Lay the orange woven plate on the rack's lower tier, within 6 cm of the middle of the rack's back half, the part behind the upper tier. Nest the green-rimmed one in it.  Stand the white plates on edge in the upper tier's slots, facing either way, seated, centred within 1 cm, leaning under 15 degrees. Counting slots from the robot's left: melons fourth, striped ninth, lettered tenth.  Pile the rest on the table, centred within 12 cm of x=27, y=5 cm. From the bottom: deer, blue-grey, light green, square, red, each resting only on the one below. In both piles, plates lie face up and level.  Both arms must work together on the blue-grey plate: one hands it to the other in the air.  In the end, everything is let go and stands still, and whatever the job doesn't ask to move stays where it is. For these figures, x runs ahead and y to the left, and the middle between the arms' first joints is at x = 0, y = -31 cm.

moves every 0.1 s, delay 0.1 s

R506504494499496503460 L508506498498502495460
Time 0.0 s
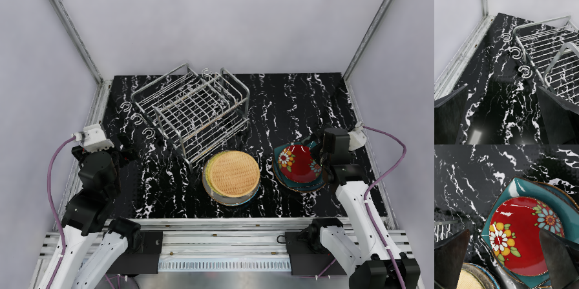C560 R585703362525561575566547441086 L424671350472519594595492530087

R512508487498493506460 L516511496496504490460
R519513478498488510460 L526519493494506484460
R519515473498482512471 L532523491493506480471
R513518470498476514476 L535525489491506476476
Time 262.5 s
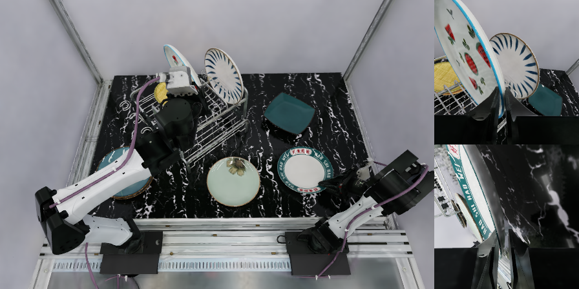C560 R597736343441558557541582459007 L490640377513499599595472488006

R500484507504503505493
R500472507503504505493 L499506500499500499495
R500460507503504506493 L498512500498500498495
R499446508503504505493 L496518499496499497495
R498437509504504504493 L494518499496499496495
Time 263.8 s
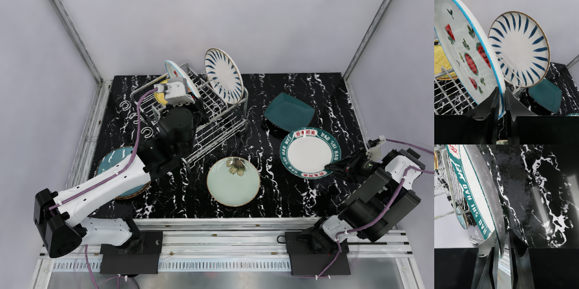C560 R594708350449560561554578468007 L488652376512506599593465491006

R492450529509499490493 L494511501497498497495
R492452530509499489493 L495511501497498498495
R494450533511499487493 L496511501497498499495
R496448535513500486493 L497511501498498500495
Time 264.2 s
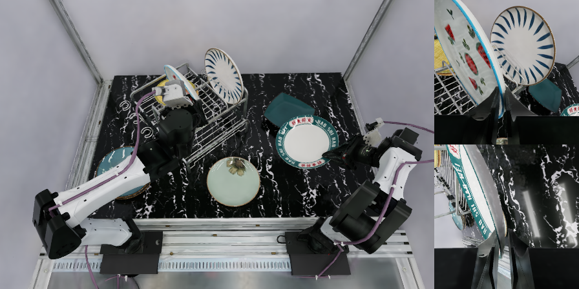C560 R591699355451562561562574473007 L487655376511507599593463493006

R497448537514500485493 L498512501498499501495
R497446538515500484493 L499514502497499503495
R498446538516501484493 L500511502498499503495
R499449536516501485493 L500508503498499503495
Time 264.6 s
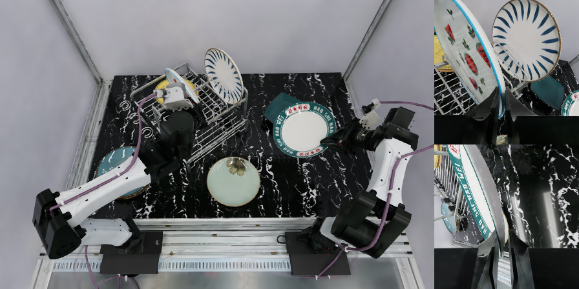C560 R587688363457565563573566481007 L488658376511509599593464493006

R502456531515502488493 L500508503498498504495
R503460528514502489493 L501510504498499505495
R503462527513502490493 L502512504498499506495
R503463527514502490493 L502513504498499507495
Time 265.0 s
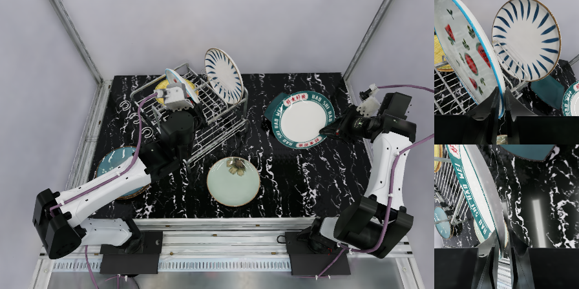C560 R586681367463566565578560484007 L488658376511510599593464493006

R502465526513501492493 L503513504498499507495
R503468524513502493493 L503512504498499507495
R504468524513502493493 L502511504498499507495
R504468523513502494493 L502510503498499507495
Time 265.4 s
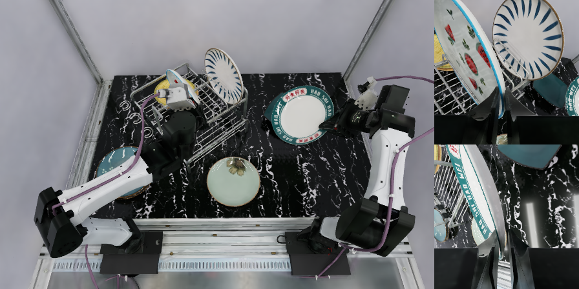C560 R585679369465567566581557486007 L488660377511511599594466493006

R504469521513502495493 L503511503498500508495
R505471520513502496493 L504512504498500510495
R505473519512502496493 L504512504498500510495
R504474518512501496493 L503510503499500508495
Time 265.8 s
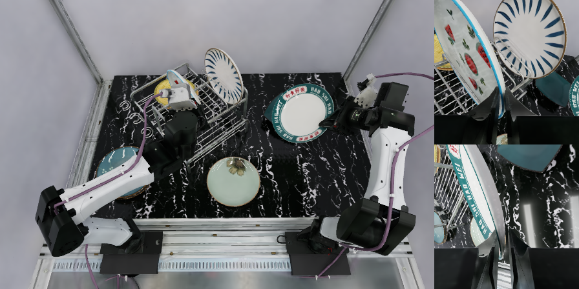C560 R585678370466567566582555486007 L489662377511512599595470493006

R504473518512501496493 L502507502499499506495
R504473518512501497493 L502505502499499505495
R503473518513501497493 L501505502499499505495
R503473518512501497493 L501505502499499505495
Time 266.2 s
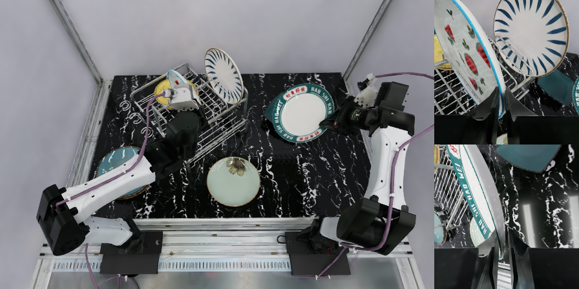C560 R586678370467567566582555486007 L489662377511512599595471493006

R503473517512501497493 L501505502499499505495
R503474517512501497493 L501505502499499505495
R503473517512501497493 L500505502499499505495
R503473517512501497493 L500505503499499505495
R503474517512501497493 L501505502499499505495
R503473517512501497493 L501505502499499505495
R503473517512501497493 L501505502499499505495
R503473517512501497493 L501505502499499505495
R503473517512501497493 L501505502499499505495
R503473517512501497493 L501505502499499505495
R503475516512501497493 L500505502499499504495
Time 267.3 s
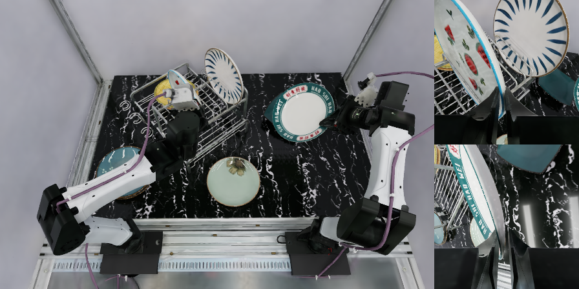C560 R585676371467566567583555486007 L489662377511512599596472493006

R503482514510501497493 L500505502499499504495
R503489511508500498493 L500505502499499504495
R503492508506500498493 L501505502499500504495
R503492507506500498493 L501505502499499504495
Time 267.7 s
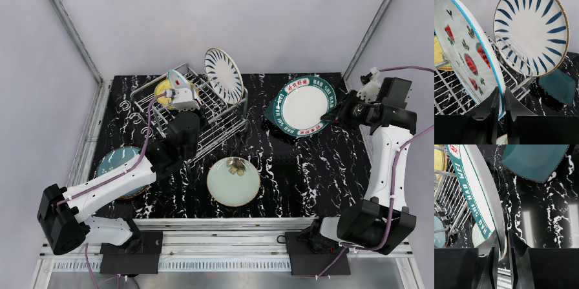C560 R586673373468564570583555488007 L489662377511512599596472493006

R503492507506500498493 L500504502499499503495
R503492507506500498493 L501504501499500503495
R503493507506500498493 L500504502499499503495
R503493507506500498493 L501505501499500503495
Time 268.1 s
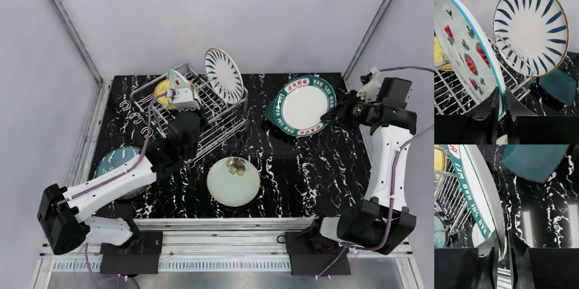C560 R586673373468563571583555489007 L489662377511512599596472493006

R502493506505500498493 L501504501499500503495
R502494505504500499493 L501505501499500503495
R501495504503500499493 L501505501499499503495
R501495504503500499493 L501504501499499503495
